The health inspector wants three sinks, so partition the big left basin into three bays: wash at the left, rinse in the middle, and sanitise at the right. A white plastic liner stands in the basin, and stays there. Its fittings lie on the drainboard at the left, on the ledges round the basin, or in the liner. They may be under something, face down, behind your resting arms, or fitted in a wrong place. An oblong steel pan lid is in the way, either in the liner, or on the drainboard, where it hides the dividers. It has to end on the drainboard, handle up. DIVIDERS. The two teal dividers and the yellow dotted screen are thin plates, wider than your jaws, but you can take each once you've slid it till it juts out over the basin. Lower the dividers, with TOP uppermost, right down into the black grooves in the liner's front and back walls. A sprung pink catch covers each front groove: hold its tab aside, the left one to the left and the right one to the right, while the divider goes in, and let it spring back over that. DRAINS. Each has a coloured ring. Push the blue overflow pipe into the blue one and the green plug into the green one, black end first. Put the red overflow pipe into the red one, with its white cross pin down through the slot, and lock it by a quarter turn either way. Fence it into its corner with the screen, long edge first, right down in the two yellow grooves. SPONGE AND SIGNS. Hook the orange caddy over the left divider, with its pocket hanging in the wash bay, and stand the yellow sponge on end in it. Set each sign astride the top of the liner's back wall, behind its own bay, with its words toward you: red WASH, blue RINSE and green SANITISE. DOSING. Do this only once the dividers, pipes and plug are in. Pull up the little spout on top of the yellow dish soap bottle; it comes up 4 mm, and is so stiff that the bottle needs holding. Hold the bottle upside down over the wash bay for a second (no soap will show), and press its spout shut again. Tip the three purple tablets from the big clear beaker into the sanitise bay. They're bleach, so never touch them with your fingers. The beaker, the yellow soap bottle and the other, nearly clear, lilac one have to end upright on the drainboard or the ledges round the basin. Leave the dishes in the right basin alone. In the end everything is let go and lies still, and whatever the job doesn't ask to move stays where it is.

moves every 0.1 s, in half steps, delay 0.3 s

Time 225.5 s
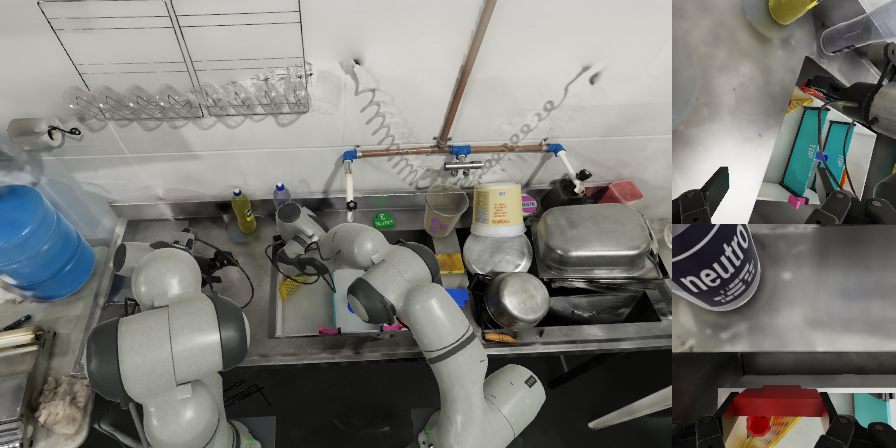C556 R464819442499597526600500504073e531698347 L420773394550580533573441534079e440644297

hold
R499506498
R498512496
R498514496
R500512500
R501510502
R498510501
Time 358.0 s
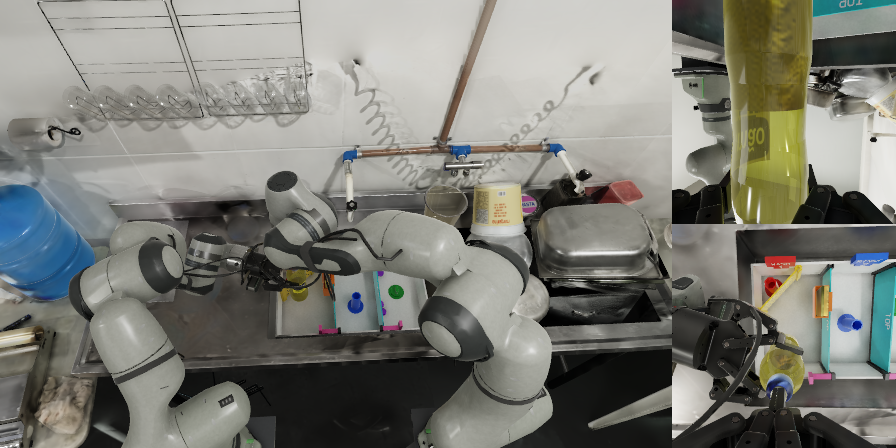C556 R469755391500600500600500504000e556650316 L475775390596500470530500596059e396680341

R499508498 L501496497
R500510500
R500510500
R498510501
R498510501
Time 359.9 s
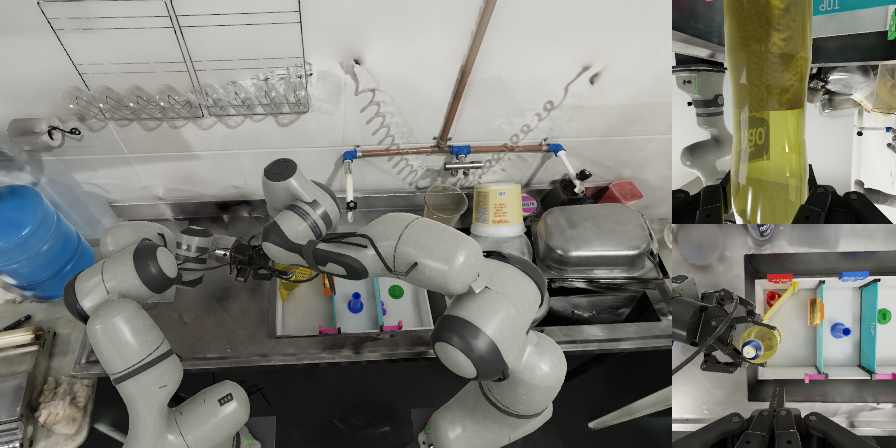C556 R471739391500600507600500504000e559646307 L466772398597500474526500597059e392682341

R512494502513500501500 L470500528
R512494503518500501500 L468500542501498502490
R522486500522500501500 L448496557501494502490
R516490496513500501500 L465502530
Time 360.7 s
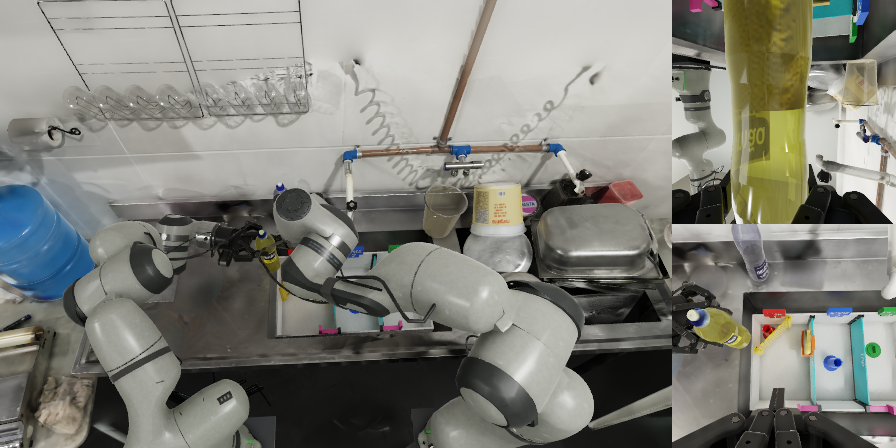C556 R477735391498595531600500505000e564642293 L450769415598499480520500598059e387690342

L471500530
L469500544499498503490
L451496558499494503490
L466500532
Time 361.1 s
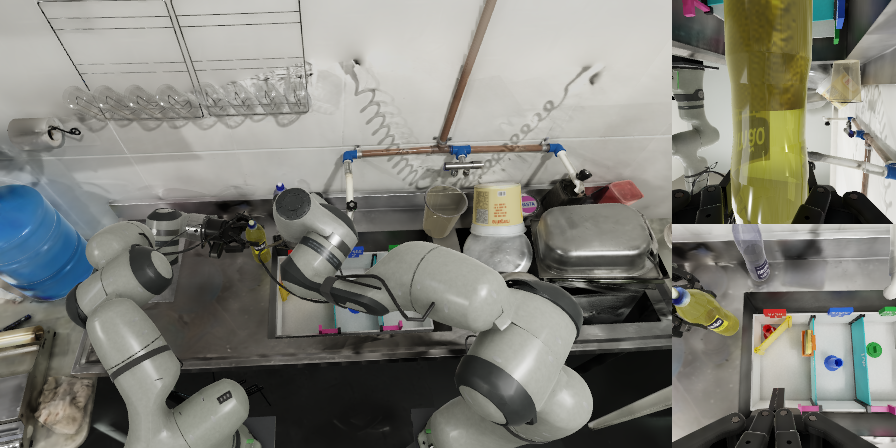C556 R477735392498595531600501505000e564642293 L442767423599499483517499599059e385695344

L476512525
L480518530500498500490
L472520536
L482514519
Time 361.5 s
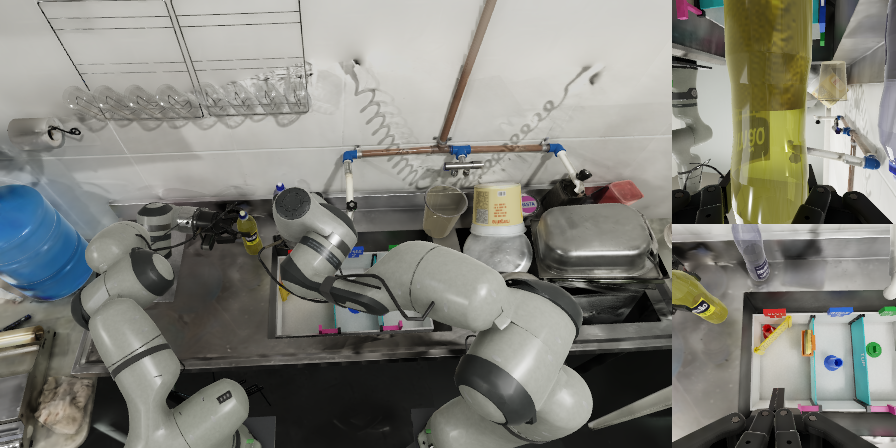C556 R476735392498595531600500505000e564642293 L435766431599499486514500599059e384702345

L495518509
L503526503
L502530504
L499528503
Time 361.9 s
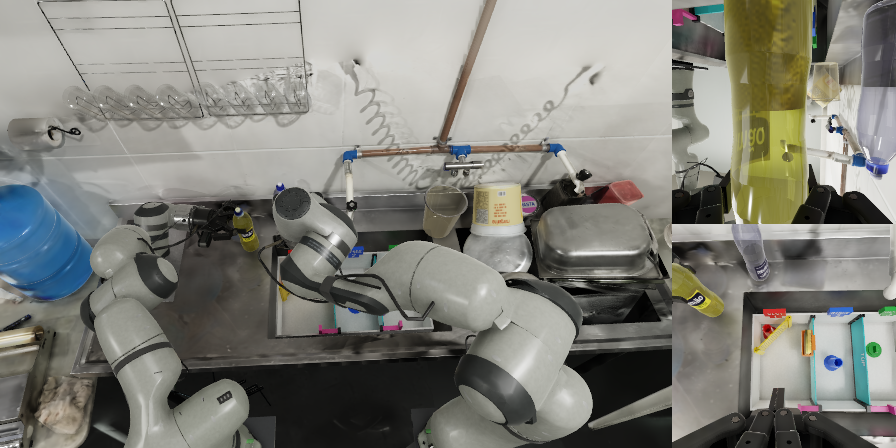C556 R476735392498595531600500505000e564642293 L430768435599498487513500599059e383710347

L501516502
L501514502
L501518502
L501522502
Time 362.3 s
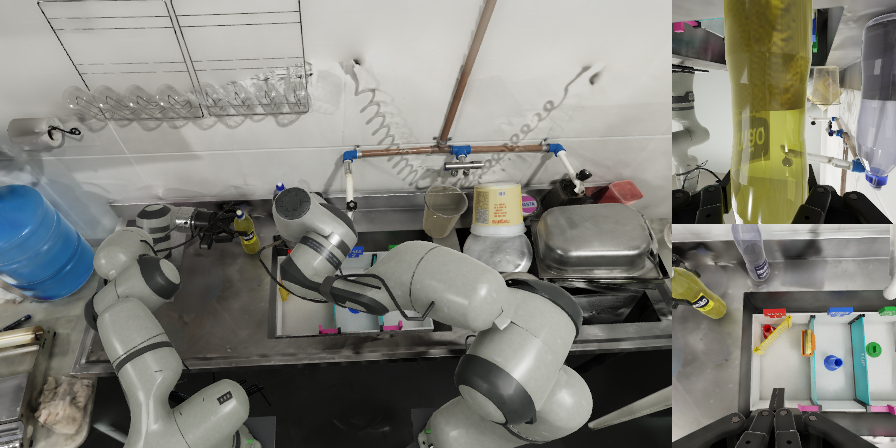C556 R476735392498595531600500505000e564642293 L430772435599498487513500599059e383713347

L501524502
L502516504
L502510504
L501506502
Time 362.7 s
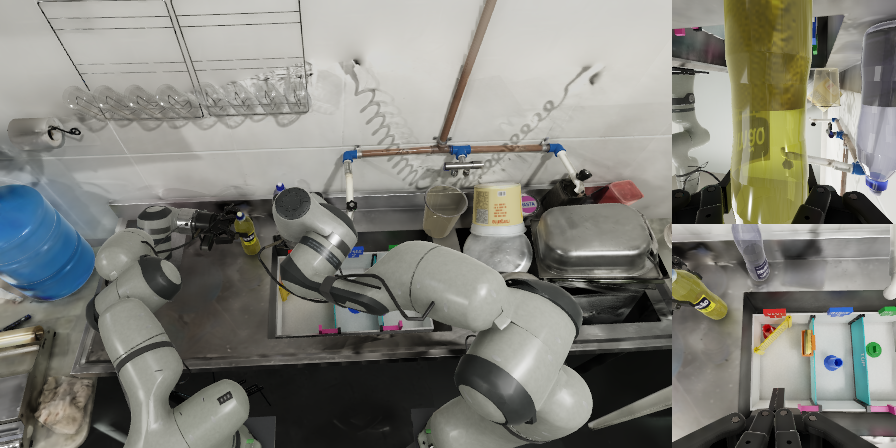C556 R476735392498595531600500505000e564642293 L430775435599498487513500599059e384714348

L501506502
L501506502
L501506502
L501506502
L501504502
hold
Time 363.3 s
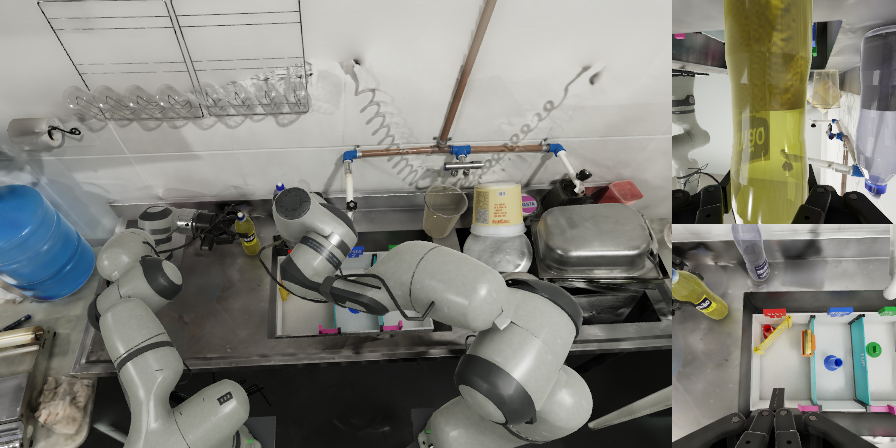C556 R476735392498595531600500505000e564642293 L431775435599499486514500599059e384715348

hold
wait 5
R500500500500500500540 L500502500501498502527
R500500500500500500540 L500502500501498502527
R500500500500500500540 L500502500501498502527
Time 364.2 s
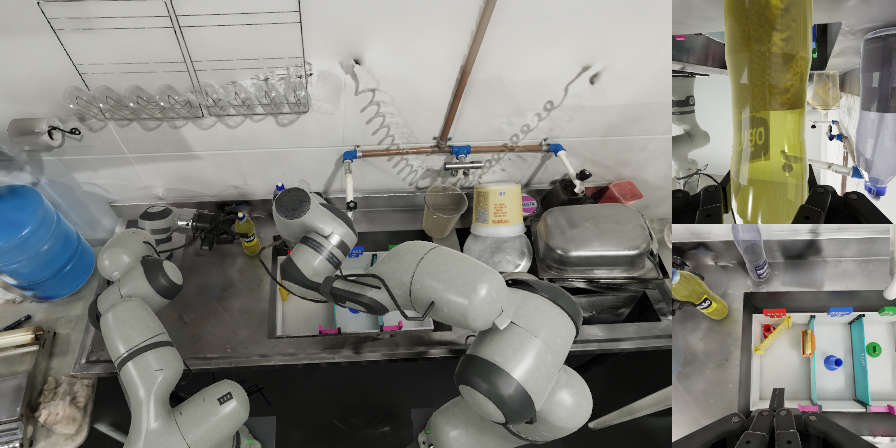C556 R476735392498595531600500505000e564642293 L431776436599499486514500599059e384715348

R500500500500500500540 L500498496499500498521
R500500500500500500540 L499496498499500498512
R500500500500500500540
R500500500500500500540
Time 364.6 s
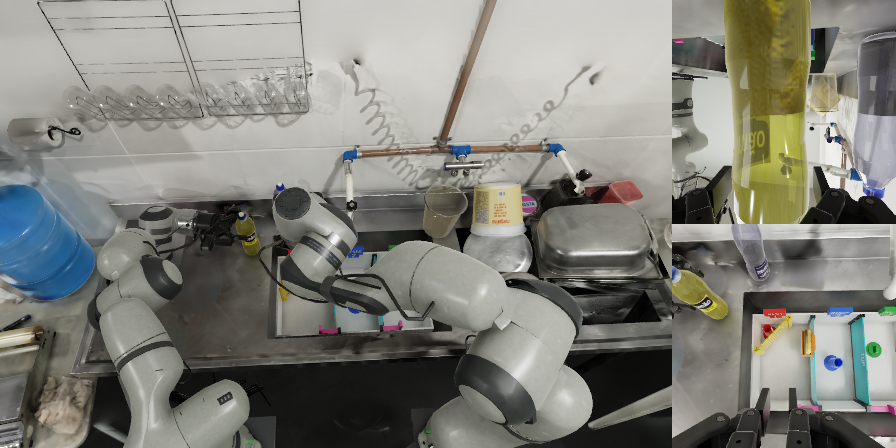C556 R476735392498595531600500505024e564642293 L431776436599500487513500599079e384715348

R500500500500500500540
R500500500500500500532
R500500500500500500524
R500500500500500500515
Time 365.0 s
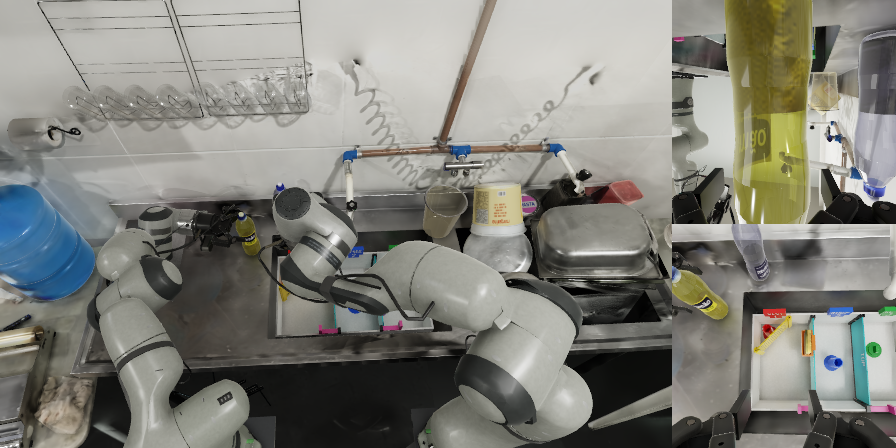C556 R476735392498595531600500505063e564642293 L431776436599500487513500599086e384715348

R500500500500500500507
hold
hold
hold
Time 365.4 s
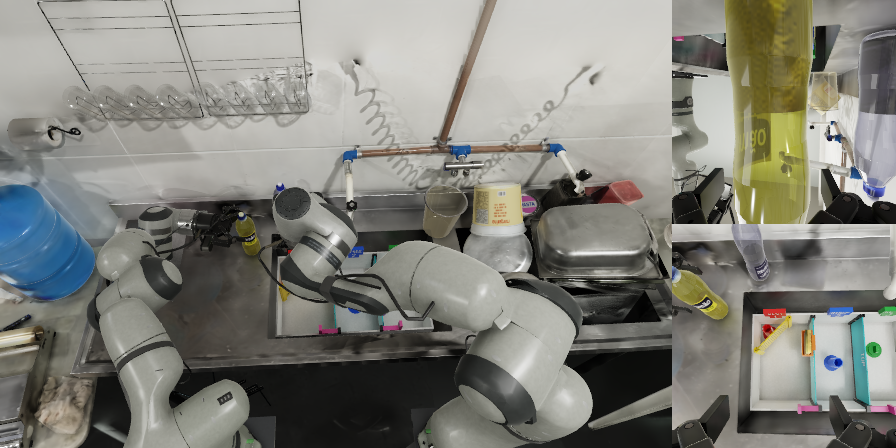C556 R476735392498595531600500505088e564642293 L431776436599500487513500599086e384715348

L471500504
L440500506
L433502507
L445478493
L456448484
L463414468
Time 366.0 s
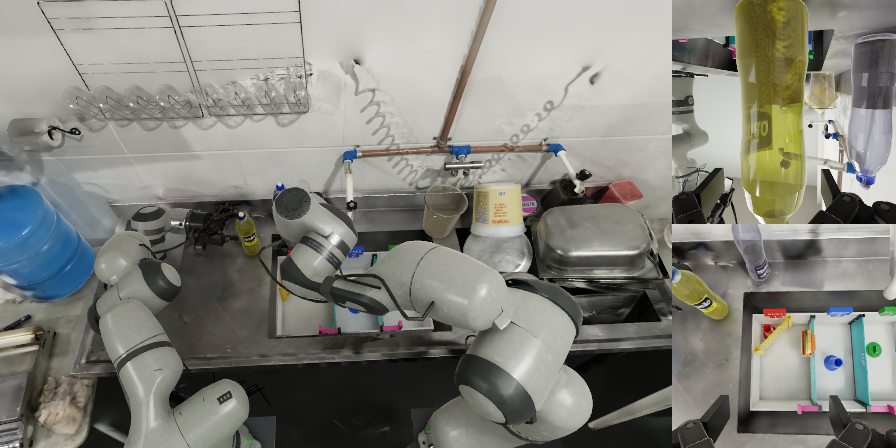C556 R476735392498595531600500505087e564642293 L421776436599499488512500599086e382717347

L474404454
L498448470
L507492495
L505518507
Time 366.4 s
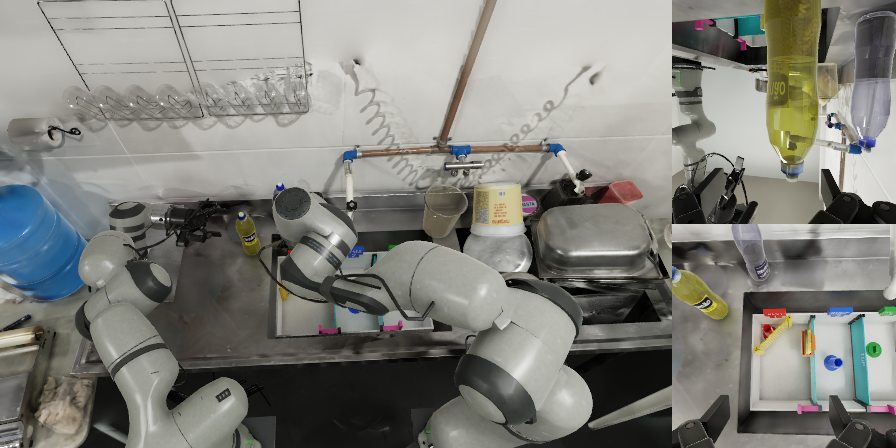C556 R476735392498595531600500505087e564642293 L413759431599499487513500599086e378712344

L501510502
L496496502
hold
L502506499
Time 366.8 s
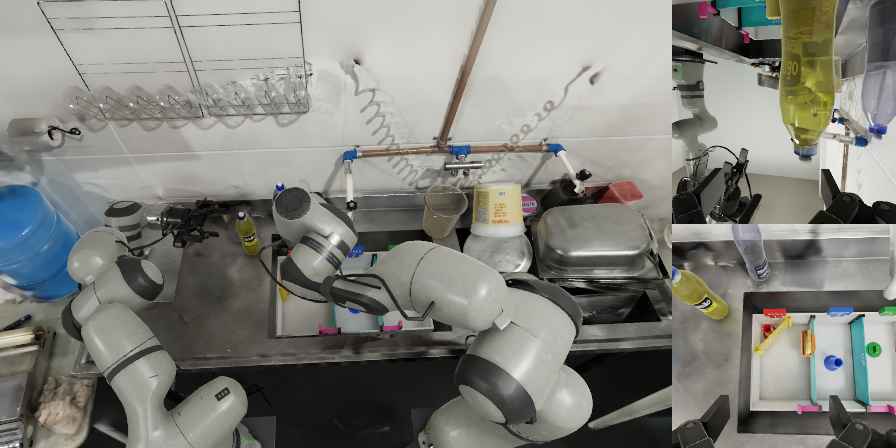C556 R476735392498595531600500505087e564642293 L414759430599499488512500599086e377705342

L502506499
hold
hold
hold
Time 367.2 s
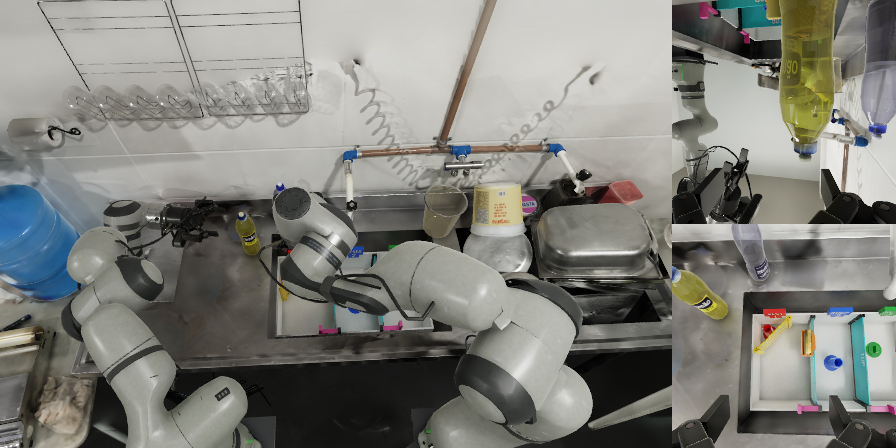C556 R476735392498595531600500505087e564642293 L414759430599499487513500599086e377705342

hold
hold
hold
hold
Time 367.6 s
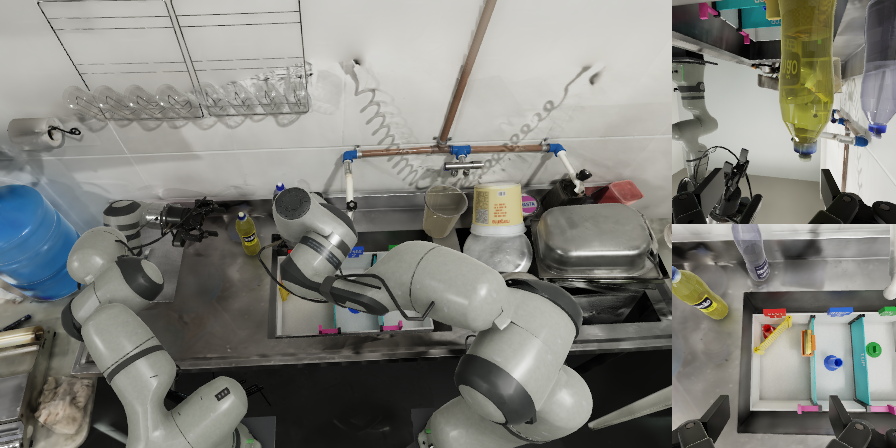C556 R476735392498595531600500505087e564642293 L414758430599500487513500599086e378705342

hold
hold
hold
hold
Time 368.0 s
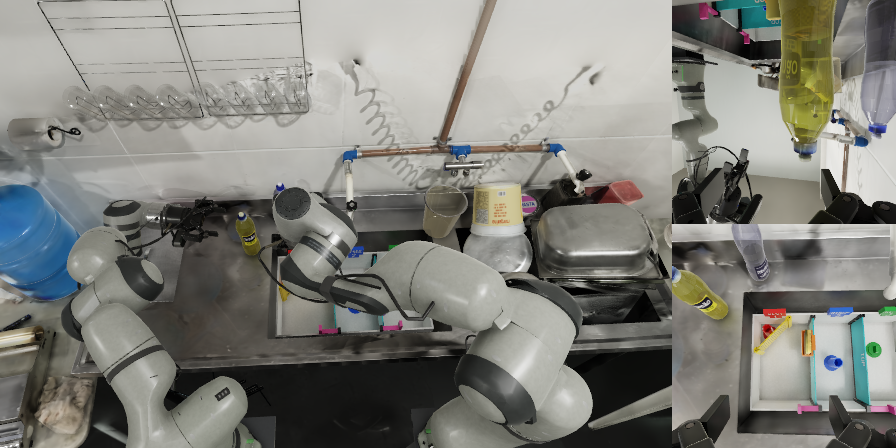C556 R476735392498595531600500505087e564642293 L414758430599500487513500599086e378705342

hold
hold
hold
hold
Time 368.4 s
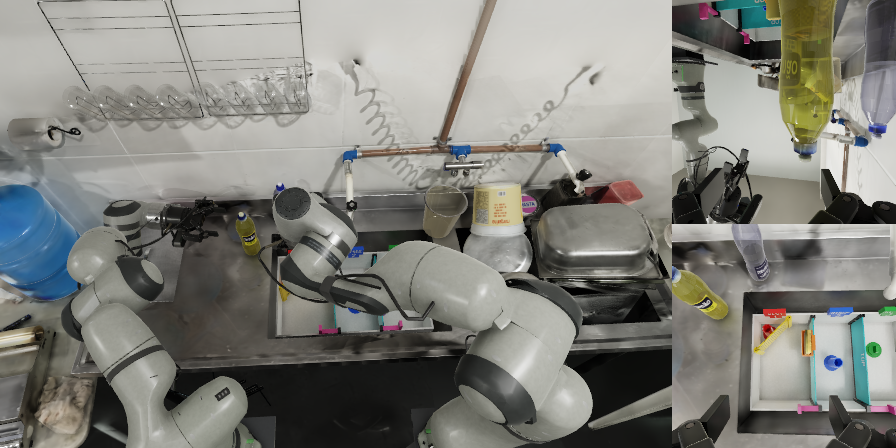C556 R476735392498595531600500505087e564642293 L414758430599500487513500599086e378705342

hold
hold
hold
hold
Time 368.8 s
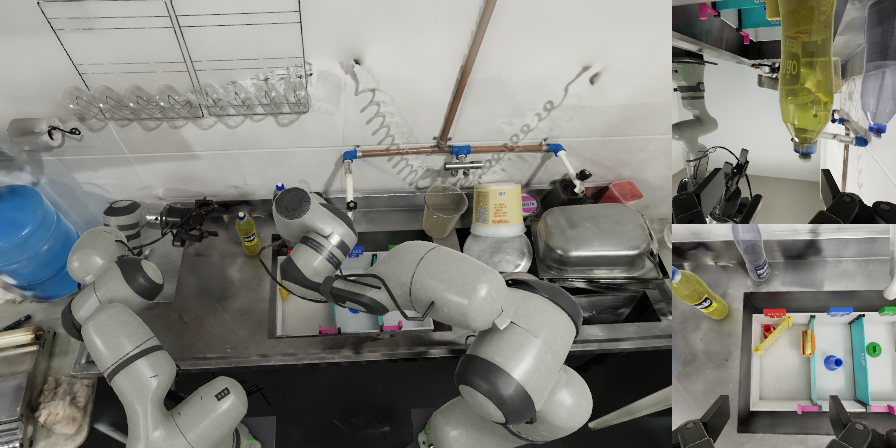C556 R476735392498595531600500505087e564642293 L414758430599500487513500599086e378705342

done
